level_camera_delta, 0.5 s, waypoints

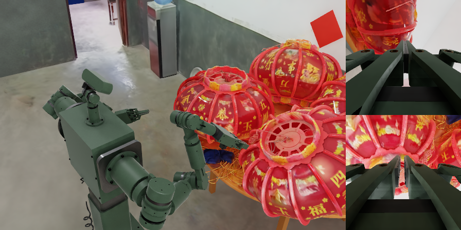R 311 897 1077, 69 63 37, -47 0 88, 7. L -167 1129 1685, 91 -37 -17, -38 -92 -4, 0. Base. Head 0 34. Camera 1298, 0 56 83, 100 0 0

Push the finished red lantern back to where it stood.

R500500500500500500499 L500500500500500500500 B477506500 E500500
